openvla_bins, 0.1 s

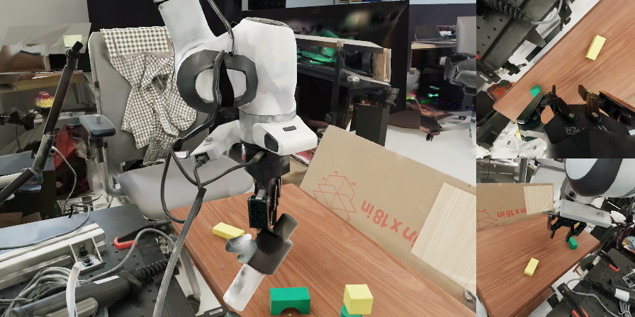R 50 124 748, 2 93 38, 26 -37 89, 60. Camera 479, 0 -93 -38

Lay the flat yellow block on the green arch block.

125 125 134 128 132 129 174
